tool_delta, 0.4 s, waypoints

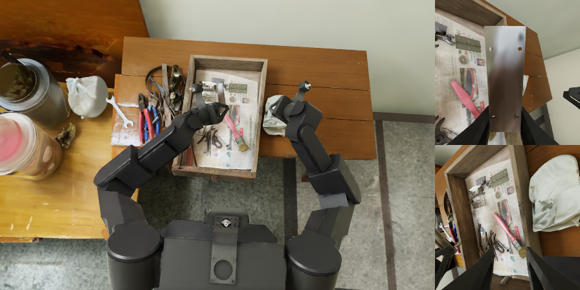R 210 1018 465, -37 81 45, 80 52 -28, 35. L 32 1041 481, 68 51 53, 69 -70 -20, 32. Camera 1231, 1 95 32, 100 -1 0

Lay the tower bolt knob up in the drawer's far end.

R536458494504476521499 L503522525475522493468
